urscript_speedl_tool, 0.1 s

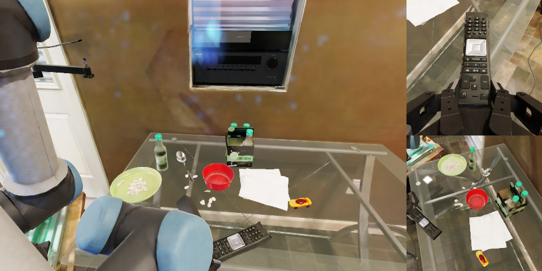R 12 472 261, 57 77 27, 41 2 -91, 42. Camera 549, 0 50 86, 100 1 0

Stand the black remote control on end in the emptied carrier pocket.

speedl(in_tool([0.138, -0.098, -0.121, 0.05, -0.29, 0.65]), a=5)
rq_move(249)
